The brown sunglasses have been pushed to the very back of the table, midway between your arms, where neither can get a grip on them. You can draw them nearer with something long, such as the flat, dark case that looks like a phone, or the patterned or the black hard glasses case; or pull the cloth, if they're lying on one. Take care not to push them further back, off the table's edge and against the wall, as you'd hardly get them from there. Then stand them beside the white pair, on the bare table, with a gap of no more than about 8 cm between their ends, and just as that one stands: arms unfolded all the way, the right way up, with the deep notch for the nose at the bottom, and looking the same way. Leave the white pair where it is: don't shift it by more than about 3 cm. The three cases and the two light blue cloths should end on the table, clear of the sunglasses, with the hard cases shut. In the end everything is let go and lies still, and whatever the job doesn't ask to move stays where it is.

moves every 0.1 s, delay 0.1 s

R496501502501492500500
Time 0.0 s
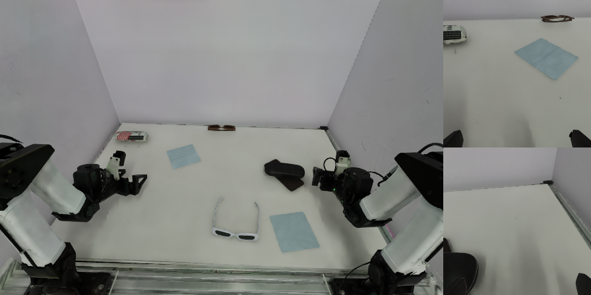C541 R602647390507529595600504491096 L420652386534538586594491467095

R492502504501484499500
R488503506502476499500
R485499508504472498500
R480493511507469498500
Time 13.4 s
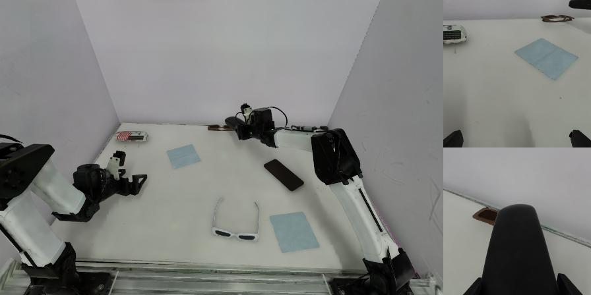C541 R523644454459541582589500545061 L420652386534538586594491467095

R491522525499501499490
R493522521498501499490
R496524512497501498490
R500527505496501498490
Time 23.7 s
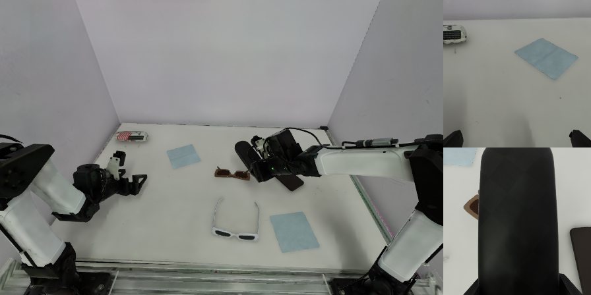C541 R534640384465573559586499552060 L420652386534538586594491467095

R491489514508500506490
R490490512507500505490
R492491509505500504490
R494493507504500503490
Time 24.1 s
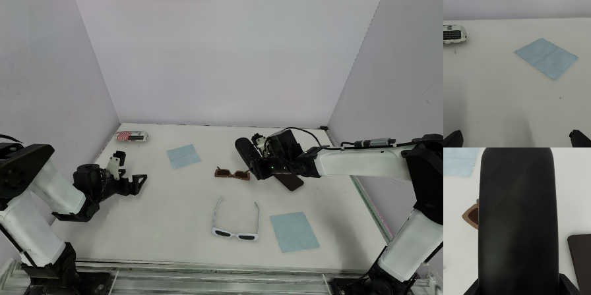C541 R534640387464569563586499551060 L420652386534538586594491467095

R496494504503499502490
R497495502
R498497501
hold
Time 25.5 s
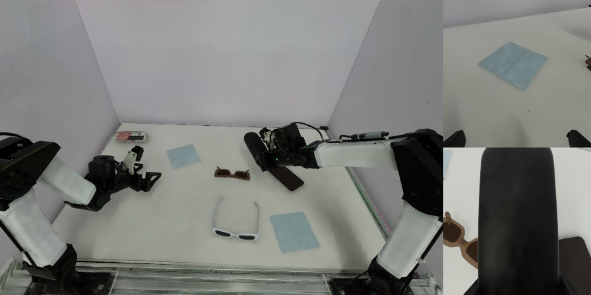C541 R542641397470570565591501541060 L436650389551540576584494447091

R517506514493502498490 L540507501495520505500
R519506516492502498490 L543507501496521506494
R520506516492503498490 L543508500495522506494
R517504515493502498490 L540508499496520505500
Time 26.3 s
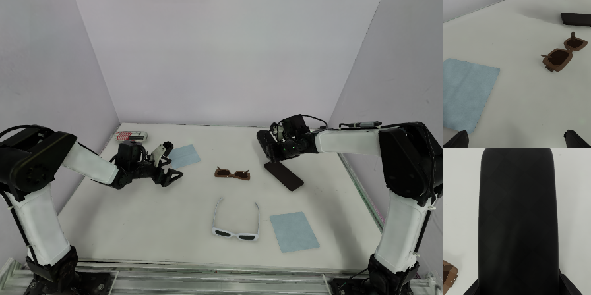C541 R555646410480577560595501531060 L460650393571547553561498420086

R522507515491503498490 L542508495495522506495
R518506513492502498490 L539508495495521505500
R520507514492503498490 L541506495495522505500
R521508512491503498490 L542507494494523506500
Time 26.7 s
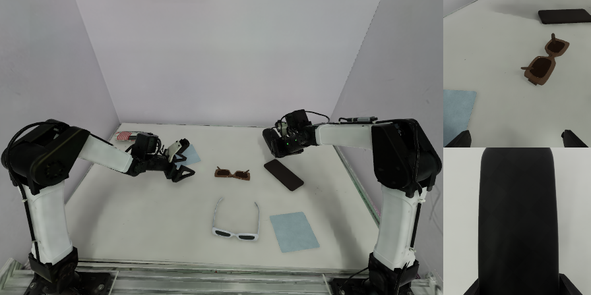C541 R562648416484580558597501525060 L472650396577550539545500411081

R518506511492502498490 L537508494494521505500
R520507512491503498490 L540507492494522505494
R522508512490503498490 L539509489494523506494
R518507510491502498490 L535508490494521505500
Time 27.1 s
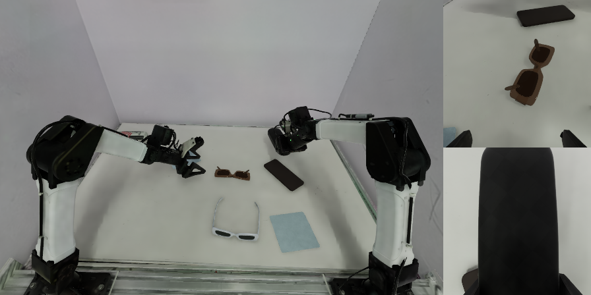C541 R567650421488583555598500521060 L483649398580554526531500405079

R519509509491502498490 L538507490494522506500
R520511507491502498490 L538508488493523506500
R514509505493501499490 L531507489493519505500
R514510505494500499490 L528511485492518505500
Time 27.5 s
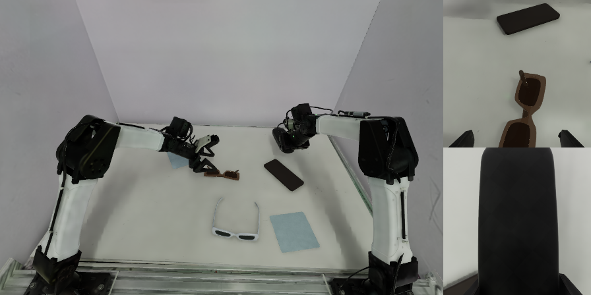C541 R573652427492585551599499517060 L495649400581557511513501401076

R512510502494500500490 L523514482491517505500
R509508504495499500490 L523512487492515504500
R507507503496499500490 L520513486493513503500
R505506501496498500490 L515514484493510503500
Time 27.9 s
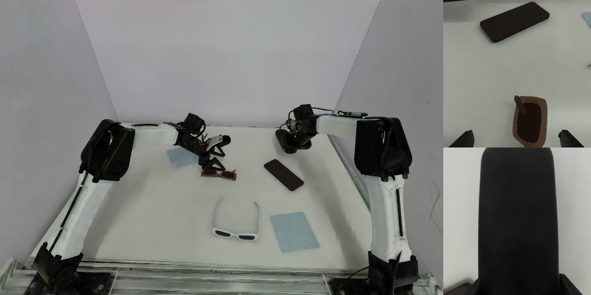C541 R578656431494587549599499514060 L506651401580561499498500400076

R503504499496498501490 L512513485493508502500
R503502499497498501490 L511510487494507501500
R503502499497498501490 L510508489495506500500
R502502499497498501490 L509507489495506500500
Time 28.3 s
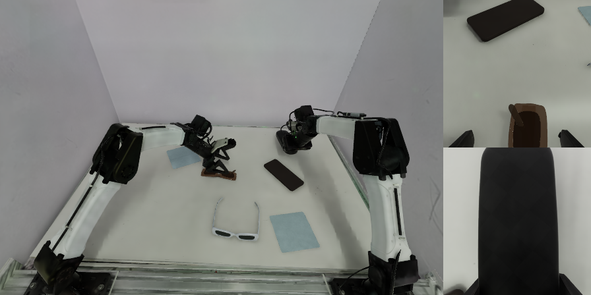C541 R580658432494587548599499514060 L509654400578563493494497400076

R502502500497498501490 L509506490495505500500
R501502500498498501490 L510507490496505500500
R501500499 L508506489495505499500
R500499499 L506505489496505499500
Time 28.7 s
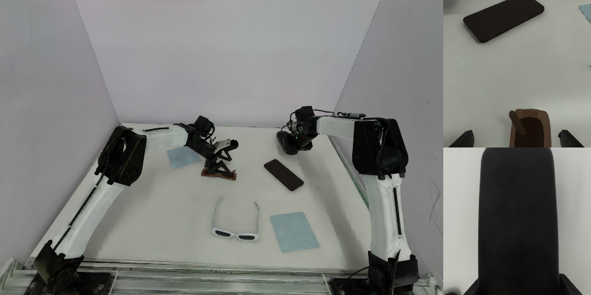C541 R581659432494588548599499515060 L512656401577563492492497400076

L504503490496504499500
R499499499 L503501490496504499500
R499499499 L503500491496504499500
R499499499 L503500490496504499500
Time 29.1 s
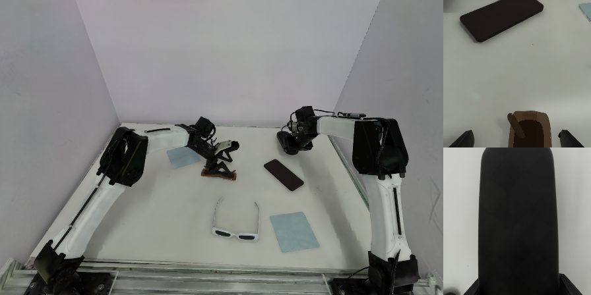C541 R581659432494588548599499515060 L512657400577563491491496400076

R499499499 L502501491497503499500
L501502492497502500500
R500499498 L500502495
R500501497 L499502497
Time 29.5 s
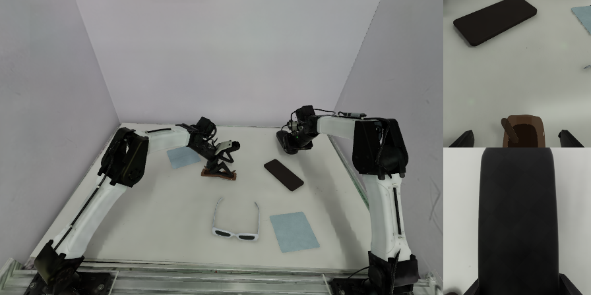C541 R580659433492588548599500516060 L513656398577562487488494401076

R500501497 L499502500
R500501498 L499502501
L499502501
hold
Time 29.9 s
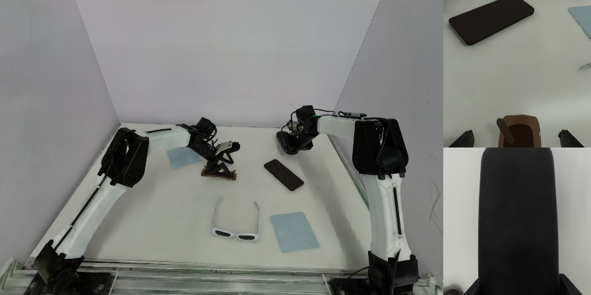C541 R580659432492588546599500516060 L513657398577562486488493401076

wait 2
R500505500 L497506499501501503494
R500509500 L494512498501502505494
R500511501 L494513497501502505500
R500513501 L494514498501502506500
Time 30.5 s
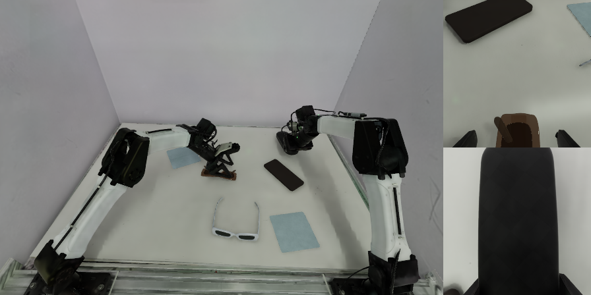C541 R580659432492588546599500516060 L512658397576563485487493401070

R500514501 L495511500502501505500
R500513501 L496509502503501505500
R501511500 L497507502503500504500
R501512499 L498507503503500503500
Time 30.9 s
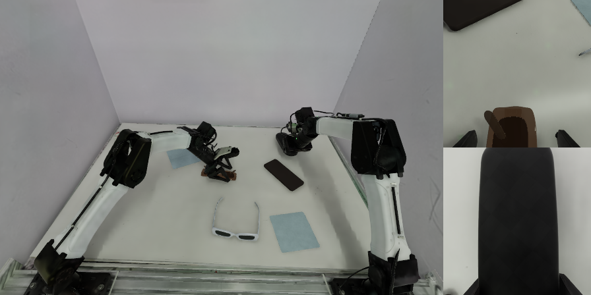C541 R580661432492588546599500516060 L511662396574565483485491402070

R501513498 L499508503503499502500
R501514498 L499509503502499502500
R501513498 L499509503502499502500
R501512498 L499509503502499502500
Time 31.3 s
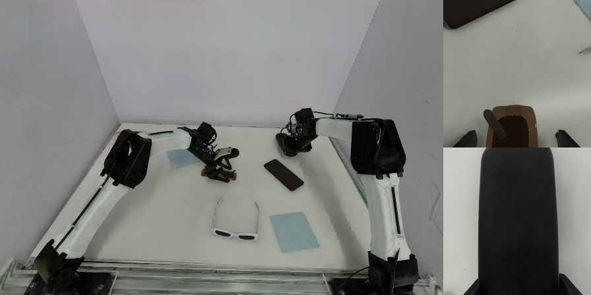C541 R580662432492588546599500516060 L511662396574565483484492402070

R501510498 L499508503502499502500
R501509498 L499506504503499502500
R501509498 L499505503503499502500
R501509498 L499505504503499502500
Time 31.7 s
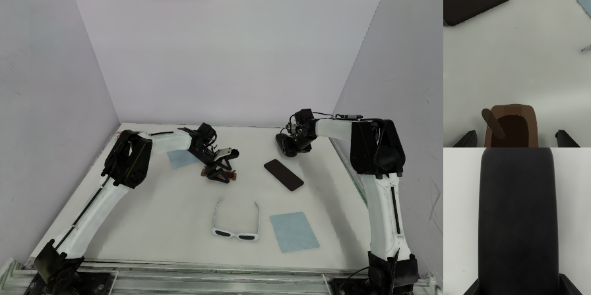C541 R580663432492588547599500516060 L511663396573566483484492402070

R501507498 L499505503
R501504499 L499504501
R501504499 L500503500
R501503498
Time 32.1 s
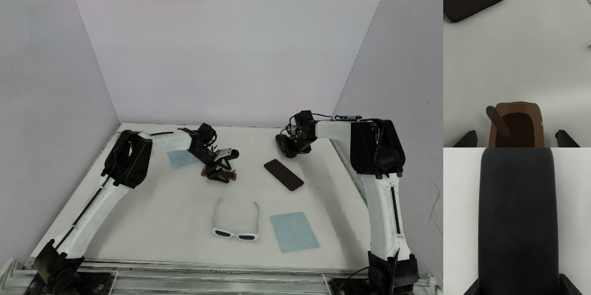C541 R580664432492588547599500516060 L510665396572567485485493401070

R501503498
R501502498
R501502498
R501502498
R501502498
R501502498
R500502498
R500502498
R500502498
R500502498498501499526 L500499500500500500495
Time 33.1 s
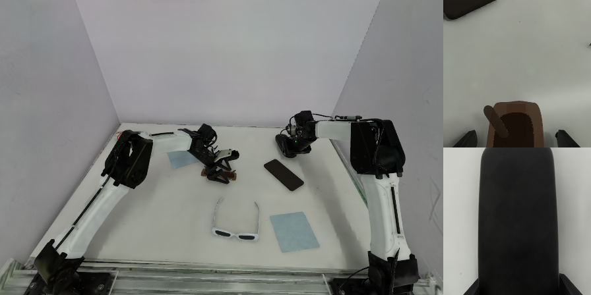C541 R580664433492588547599500516060 L510665396572568485485494401070

R500502498499501500526 L500498500500500500495
R500502498499500500524 L500499500500500500493
L500499500500500500493
R500496500 L500499500500500500493
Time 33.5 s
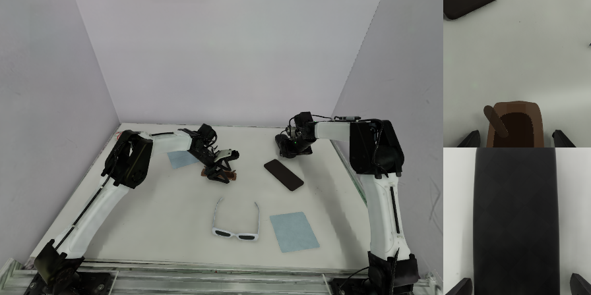C541 R580666432492588546599500516085 L510665396572568485485494401063

R499496500 L500499500500500500493
R500496500 L500499500500500500493
R500496500 L500499500500500500493
R500496500 L500499500500500500493
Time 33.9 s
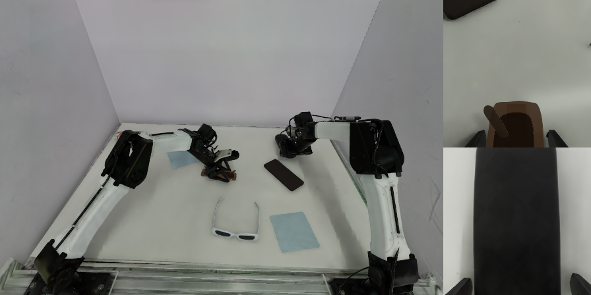C541 R580666432492588546599500516085 L510665396572568485485494401053

R500496500 L500499500500500500493
R499496501 L500499500500500499493
R499496501 L500499500500500500493
R500495501 L500499500500500500493
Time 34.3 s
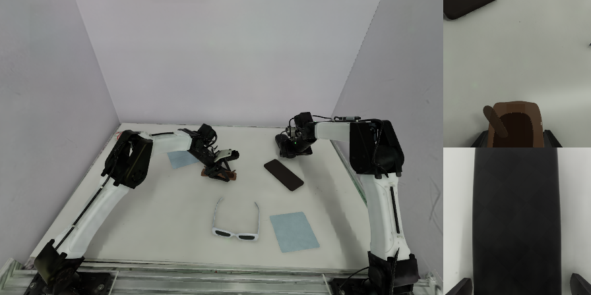C541 R580666432492589546599500516085 L510665396572568485485494401046

R500495501 L500499500500500500495
R500496501 L500499500500500500495
R499496501 L500499500500500500506
R499496501
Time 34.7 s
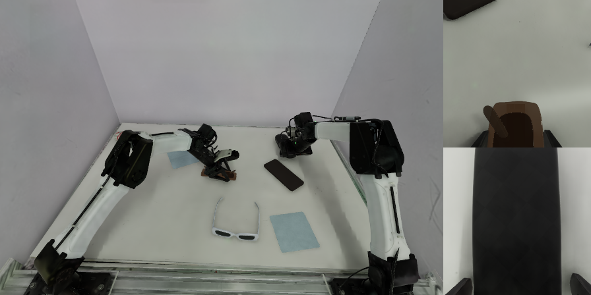C541 R580666432492589546599500516085 L510665396572568485485494401046

R500496501
R500496501
R499496501
R500496502
R500496502
R500496502
R500496502
R500497502
R500498501
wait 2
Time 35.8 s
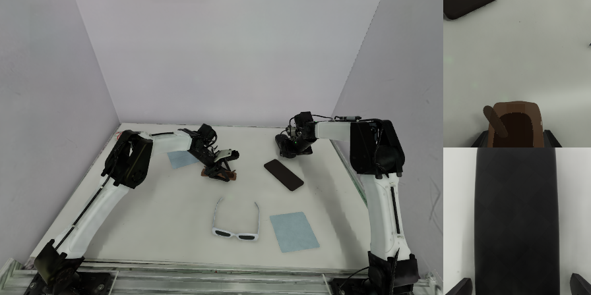C541 R580666432492588546599500516085 L510665396572568485485494401046

R500485497 L500488500
R501470494 L500477501499500499500
R496460490501501502500 L499468503497497497500
R490456488502501505500 L498463506495494494500
R477465487505501511495 L495462508490490490500
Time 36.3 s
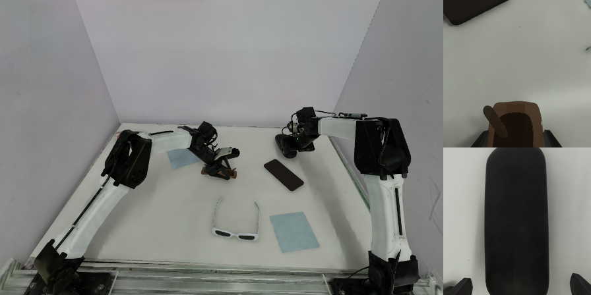C541 R581657431492587548599500516085 L511663397572568485486493401046

R466479484505501516495 L494457510487488487500
R455492482506501520493 L492452516486486484500
R446493487508501523494 L492451520487485482500
R455493495508501519495 L495459515491489484500
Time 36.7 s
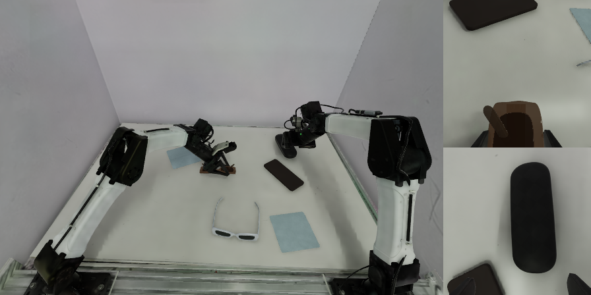C541 R575648425483583552598511514078 L509657398578561485495481402046

R456486499511502520494 L497459513490490484500
R456481501513502522495 L498457513489491483500
R465485500511502518500 L498461511491493485500
R458482500512501520494 L495458513490492484500
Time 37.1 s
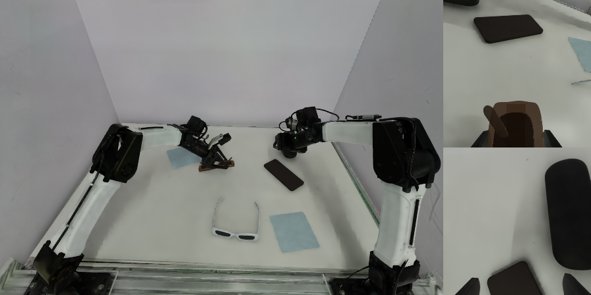C541 R564647421471576558596526513071 L508652401585551487503470405046

R454480500513502522495 L493455515490492483500
R463484499511501518500 L495459512492493485500
R458482497511501520495 L494455513491494484500
R456478498513501522495 L494453514490494483500
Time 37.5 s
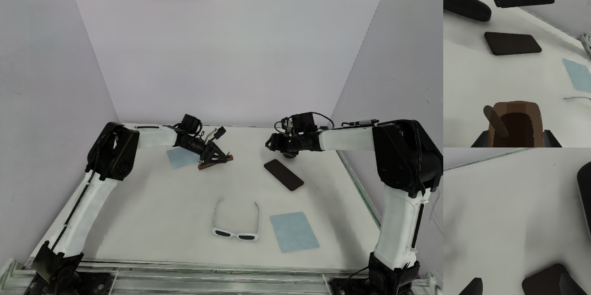C541 R554643419461566565591540514066 L506648405591541489508459409046

R464481499511502518500 L494458510492495485500
R459479497512501520494 L492456512491495484500
R457476497513502522495 L491453513490495483500
R466480498511502518500 L492456511493496485500
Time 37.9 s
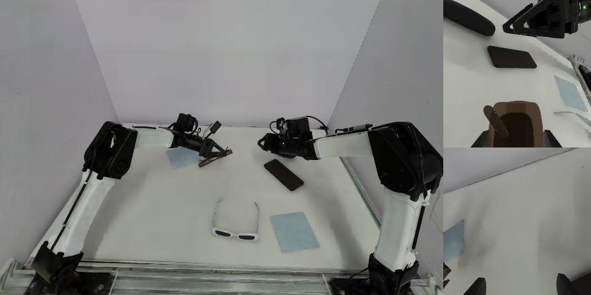C541 R544640417453554570584552516059 L506643408595530491509447415046

R462478496512502520495 L491453512491497484500
R461475497514503521495 L489451512490497483500
R470481498511503518500 L491456510492498486500
R465483495511503519494 L489459510490498486500
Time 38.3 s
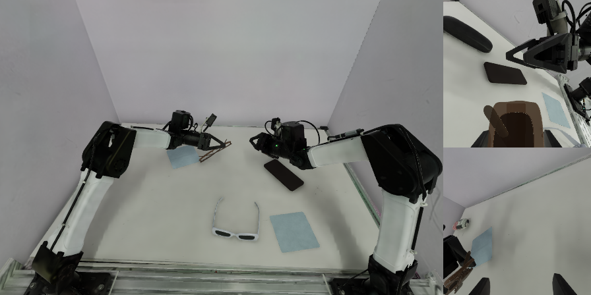C541 R533634414445538574574564522053 L505635411598517493505437422046

R464486495511504521495 L488461512488498485500
R472494497509504517500 L489469509490498488500
R467499494508503518495 L487472512488498487500
R466500493508504519495 L486477514485498487500
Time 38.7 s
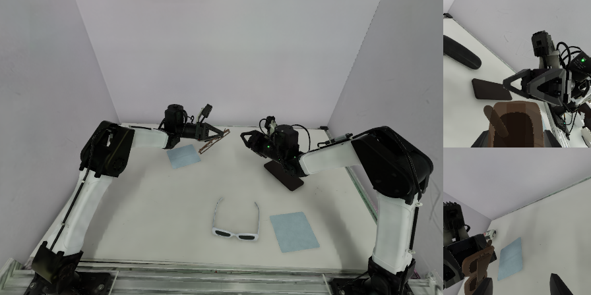C541 R524627412441522578563572528049 L503625414600506494499431428046

R474501496507504516500 L488484513487499489500
R468499493508504518494 L487479516486499488500
R466494492510504520495 L486470517486499487500
R474494496509504518500 L488470514490498489500
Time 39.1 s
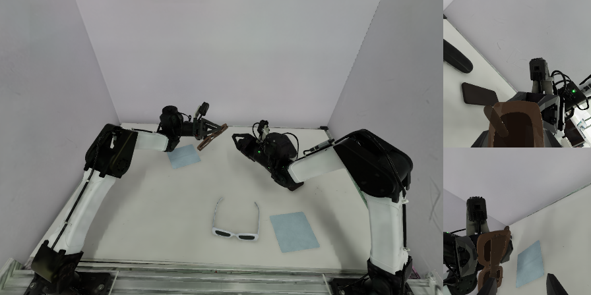C541 R514625409440507580552579532041 L501621417600495493492420440046

R467489494510504520495 L486469515487498488500
R467483495511504521495 L485469517485498488500
R473483498510504519500 L487474517487498489500
R472489497509503517500 L488484515490497492500
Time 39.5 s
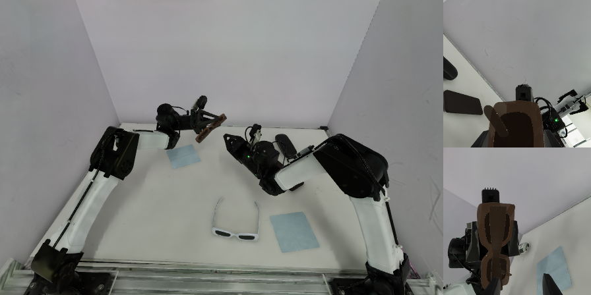C541 R504622407442491581540584537035 L499612420599486492484416449046

R476496499507503515500 L490492511493496494500
R477498502506504514500 L492494510496495495500
R482503500504502510500 L493495510498495495500
R484506500503502508500 L493496510498495495500
